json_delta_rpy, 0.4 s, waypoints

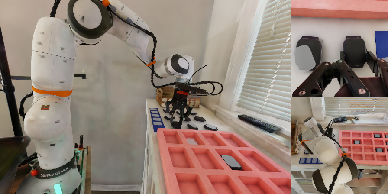R 510 -52 28, -31 -33 -89, -91 38 17, 44. Camera 150 -474 286, 39 89 -26, 92 -38 7

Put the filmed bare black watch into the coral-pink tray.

{"arm": {"position": {"x": -0.5, "y": 0.2, "z": -6.7}, "rotation": {"roll": 0.3, "pitch": 0.0, "yaw": 0.3}, "grip": 0.04}}
